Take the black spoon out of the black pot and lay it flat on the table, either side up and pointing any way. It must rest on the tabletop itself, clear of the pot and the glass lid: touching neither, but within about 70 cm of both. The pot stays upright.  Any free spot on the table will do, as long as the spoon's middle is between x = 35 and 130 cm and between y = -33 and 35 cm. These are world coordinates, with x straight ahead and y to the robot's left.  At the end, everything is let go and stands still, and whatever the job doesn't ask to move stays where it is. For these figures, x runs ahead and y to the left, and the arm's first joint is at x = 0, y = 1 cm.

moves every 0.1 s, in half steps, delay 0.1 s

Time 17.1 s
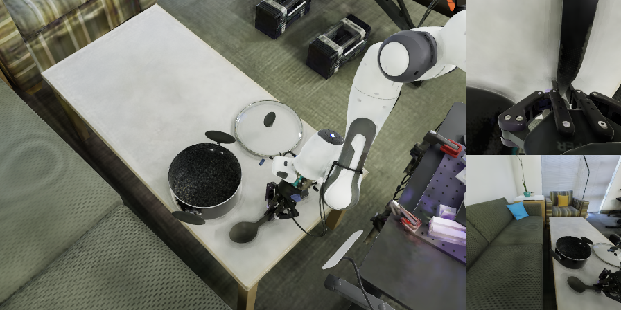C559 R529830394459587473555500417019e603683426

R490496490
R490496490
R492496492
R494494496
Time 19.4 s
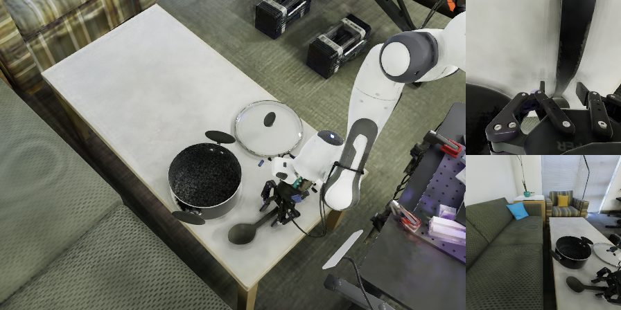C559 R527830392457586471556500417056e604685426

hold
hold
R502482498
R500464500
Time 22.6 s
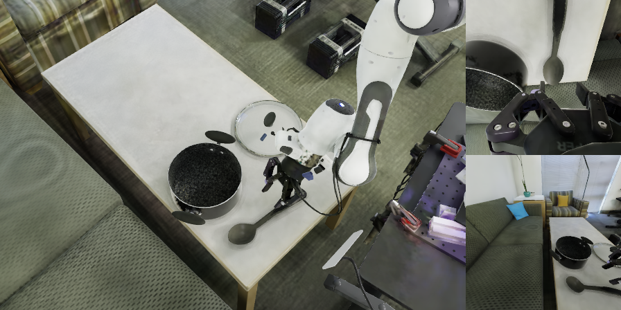C559 R527797393458586471556500417056e601652429

hold
hold
hold
hold
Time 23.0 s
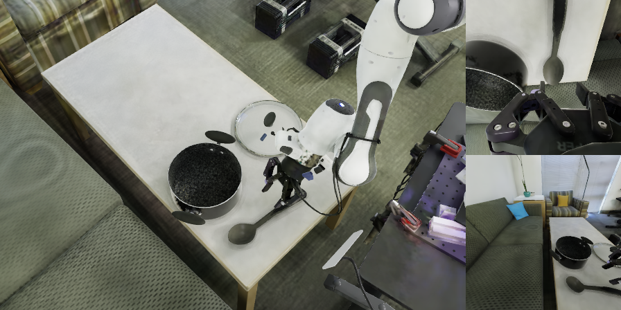C559 R527797393458586471556500417056e601652429

hold
hold
hold
hold
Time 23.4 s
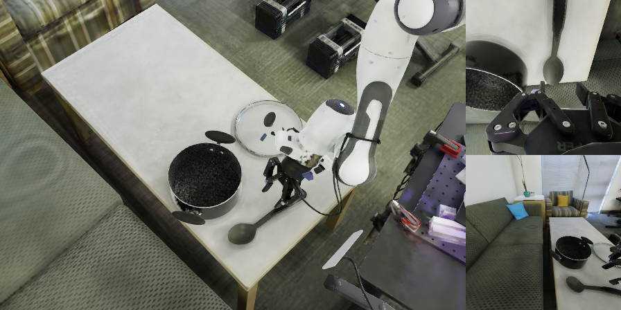C559 R527797393458586471556500417056e601652429

done
